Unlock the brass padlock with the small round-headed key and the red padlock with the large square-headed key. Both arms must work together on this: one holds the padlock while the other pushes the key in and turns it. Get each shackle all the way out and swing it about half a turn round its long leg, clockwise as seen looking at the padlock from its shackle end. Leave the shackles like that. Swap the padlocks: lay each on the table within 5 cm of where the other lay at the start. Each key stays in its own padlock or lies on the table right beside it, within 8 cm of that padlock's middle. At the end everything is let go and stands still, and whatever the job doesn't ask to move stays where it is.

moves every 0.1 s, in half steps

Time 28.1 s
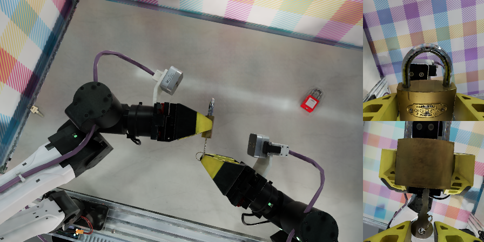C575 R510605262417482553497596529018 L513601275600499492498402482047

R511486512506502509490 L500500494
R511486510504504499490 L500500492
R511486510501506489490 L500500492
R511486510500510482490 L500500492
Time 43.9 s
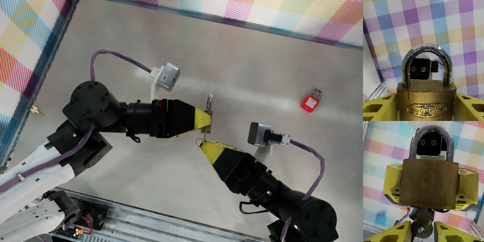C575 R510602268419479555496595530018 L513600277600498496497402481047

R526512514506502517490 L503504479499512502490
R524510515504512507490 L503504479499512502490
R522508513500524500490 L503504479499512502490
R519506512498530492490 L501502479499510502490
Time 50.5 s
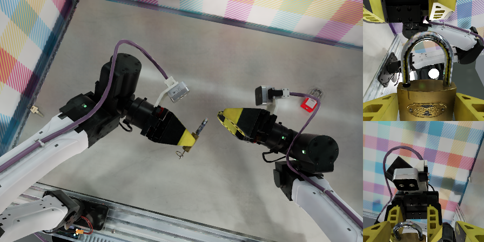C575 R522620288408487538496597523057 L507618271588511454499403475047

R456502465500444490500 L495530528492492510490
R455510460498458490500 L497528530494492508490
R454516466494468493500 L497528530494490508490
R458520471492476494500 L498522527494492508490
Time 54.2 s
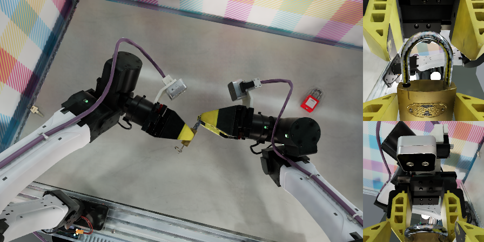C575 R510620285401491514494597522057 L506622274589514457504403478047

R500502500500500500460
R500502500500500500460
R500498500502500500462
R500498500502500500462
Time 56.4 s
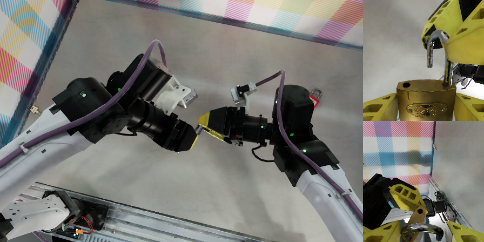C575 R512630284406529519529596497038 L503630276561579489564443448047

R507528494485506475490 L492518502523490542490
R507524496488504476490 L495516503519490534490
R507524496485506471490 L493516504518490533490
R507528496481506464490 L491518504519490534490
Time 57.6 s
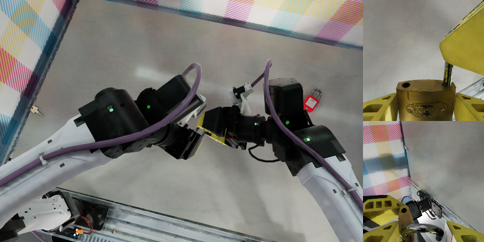C575 R513634283416553516549585480038 L502633276537593506578473444047

R504508499500500492490 L499502502
R502508500 L497502503
R502506500 L497502503
R500504500
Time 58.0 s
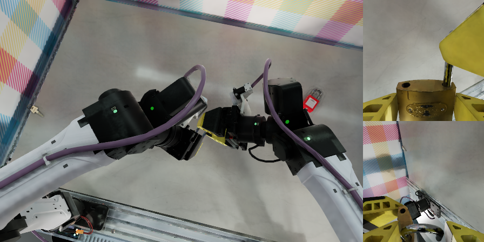C575 R513634283417554516551584479038 L502634276535593507579474444047

R500504502
R500504502
R500504502
R502504501
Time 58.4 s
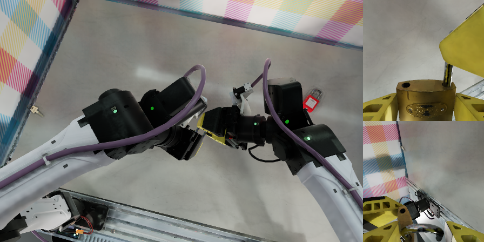C575 R513634283418554516551583480038 L502634276535593507579474444047

R502504500501498498514
R502504500501498498508
R502504500502500500507
R500496500493504506500
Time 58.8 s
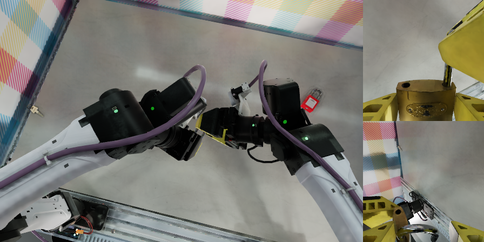C575 R513636283419557516555582486047 L502634275534594506580475445047

R502496500489506507500 L503496503
R500496500489506507500 L503496503
R500496500491506506500 L503496503
R517484496493504506500 L503496503
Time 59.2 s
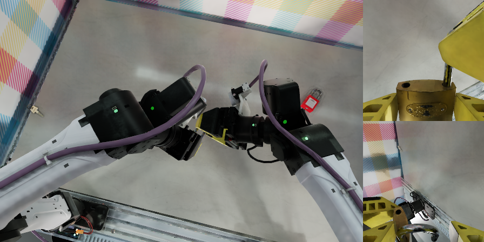C575 R513636283419557516554582484047 L502634276534594506580475445047

R537472491495502505500 L503496503
R564464490496502501500 L502496501
R587458493497504497500
R570466491 L491502498
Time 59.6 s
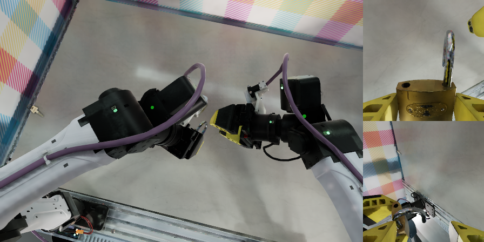C575 R523634284421558518554581476046 L503634277536593507580474445047

R557480496500498492500 L495502495
R553496505501496485500 L499502494
R566508519500500482500 L500500494
R558510517500502484500 L501500496
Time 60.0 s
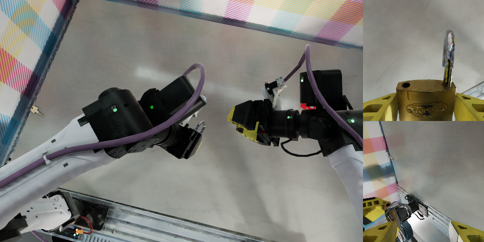C575 R533635286425564518559576472046 L502634277534594507580475445047

R557516515500502482500 L501500496
R559514520501502479500 L501500496
R572518532501504477500 L501500496
R560514526501502481500
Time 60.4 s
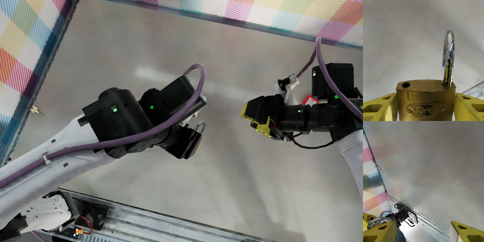C575 R542639290433572519565569468046 L502634277534594507580475445047

R559516522499502480500 L510510491500504502490
R562516524499502478500 L519520487501508504490
R574520531500506475500 L527530483501510506490
R560516524501504479500 L527530485501508506490
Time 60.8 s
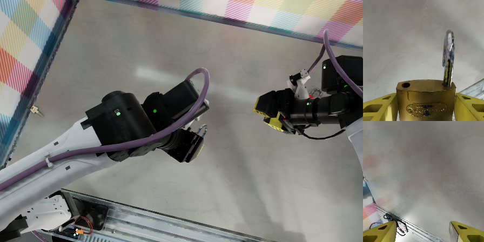C575 R552644295443580519571560463046 L503634274534594506579475443047

R561518522499504480500 L539546482502510510490
R564518527499504478500 L547556482503510512490
R577522535498506474500 L558566477503514514490
R562516526497504480500 L550552486504510507490
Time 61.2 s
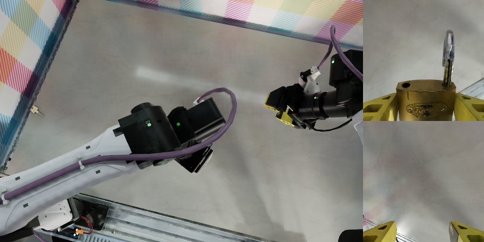C575 R562648299453586520575551458046 L508642269527596503576481437047

R562518524497504478500 L553548489506510507490
R566520525497504478500 L557546488508510506490
R578524530496506474500 L567556479508512508490
R564518523497504478500 L555550482506510507490
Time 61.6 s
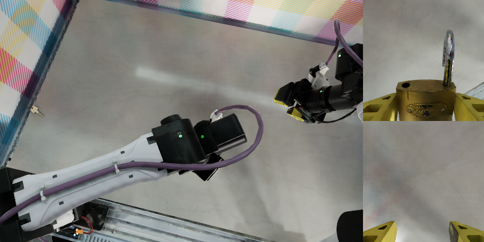C575 R572653304463591519579541454046 L515649266523597502572485432047

R565520523497504478500 L551550483506508509490
R568520524496506476500 L554550487506508509490
R580524532496508474500 L561558481507512511490
R565518523495506479500 L547552480504510509490
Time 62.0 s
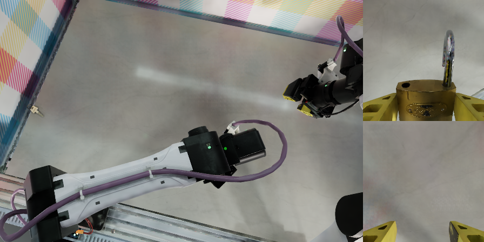C575 R582658308474595518580532449046 L523655262518598502568489427047

R567520522494506477500 L544556479505510511490
R570520524494506475500 L546554478507510511490
R581526529493508473500 L556562476507512513490
R569522520493506479500 L537558476505510513490
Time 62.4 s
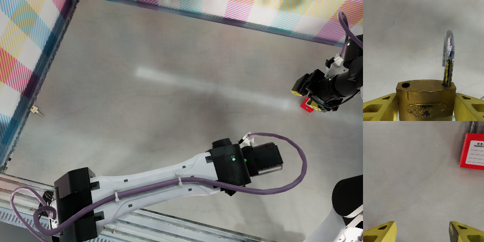C575 R592662313485598516581521445046 L531662258515599503564492423047

R570524516492506477500 L532560478504512516490
R572522517492508475500 L528560481504512517490
R581526527491508473500 L536566479507514519490
R564520517493506479500 L517560479505512519490
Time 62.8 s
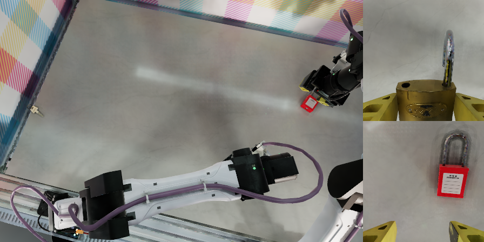C575 R602667319497599515580511441046 L540668255514599504560494420047

R563522511491508480500 L493566487503510520490
R559518504489508480500 L477564499502508518490
R552512510493506481500 L479558507504506516490
R534508498493504487500 L474570513504504516490
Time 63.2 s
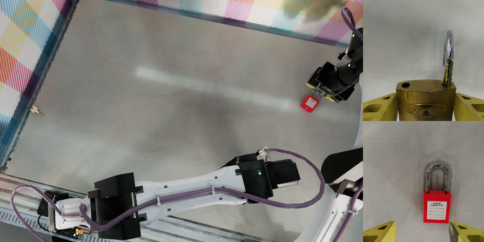C575 R609669322505599513579504439046 L540672254511599503558496418047

R519504485492502494500 L473574515503502514490
R512498491495502497500 L475572515503502512490
R511496493 L476564520502502510490
R511496495 L483552523504502507490
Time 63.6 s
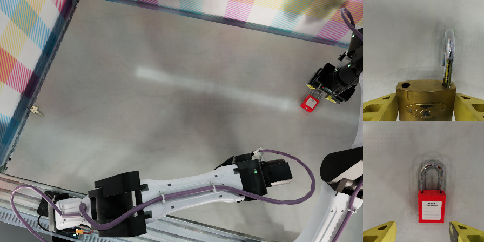C575 R610670321507599511579501439046 L538678254508600503557498418047

R511498493 L483548521504502507490
R509500496 L482546517502502508490
R505502497 L475548515502502510490
L472548513500502510490
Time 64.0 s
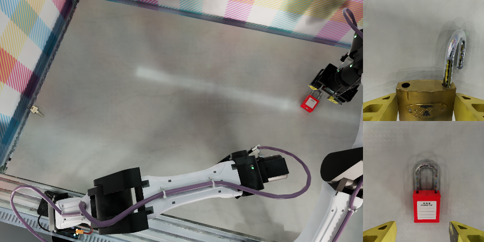C575 R611670320508599509578500438046 L538681257509600504557498418047

L473544515500502510490
L476536512502502508490
L480532509502502508490
L481528505502502508490
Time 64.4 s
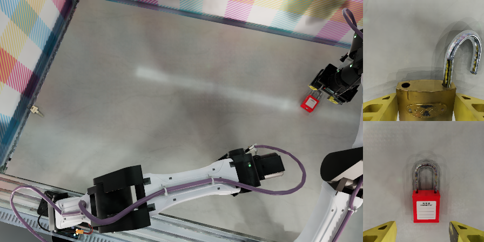C575 R611670320508599509578500438046 L537683258508600504557498418047

L483524504502502508490
L483524504502500508490
L483524504502500508490
L483522504502500508490
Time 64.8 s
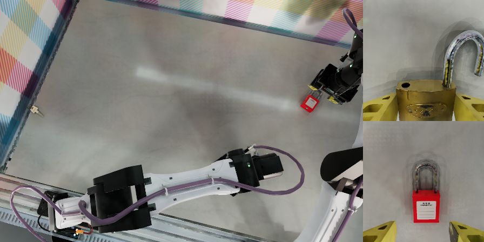C575 R611670320508599509578500438046 L536684258508600504557499418047

L487516505501500506490
L493512504
L497508503
L498506500
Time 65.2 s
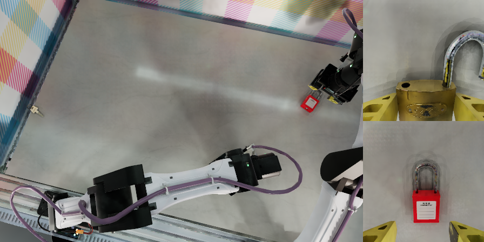C575 R611670320508599509578500438046 L535685258506600505557501418047

L498506500
L498506499
L498506500
L498506499
L498504499
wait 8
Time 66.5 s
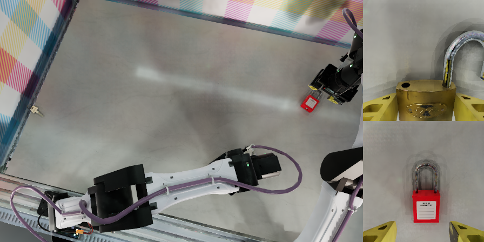C575 R611670320508599509578500438046 L535685259506600505557501418047

L498498500500500500516
L498496500500500500516
L498486499500500500515
L500474500
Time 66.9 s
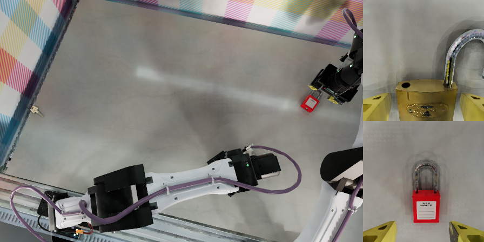C575 R611670320508599509578500438046 L534686258505600505557501418062

L502454500
L504432501
L497412503501498498500
L487398505503494497500
L452412514506486499500
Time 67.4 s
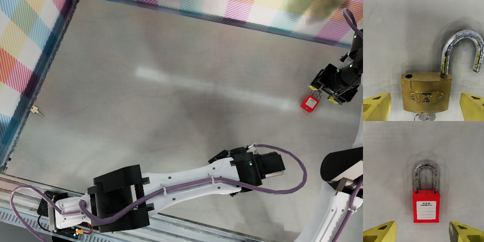C575 R611670320508599509578500438046 L534681259504600505557502418062

L429416522509476494500
L417422529512470491500
L420436534516466488500
L433448535517464485500
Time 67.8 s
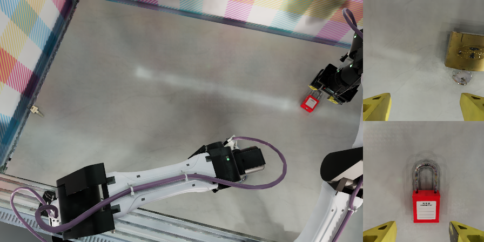C575 R611670320508599509578500438046 L520675262501600508565506424062

L434456535518464483500
L434456535518462483500
L433454537520462481500
L435454539520462481500
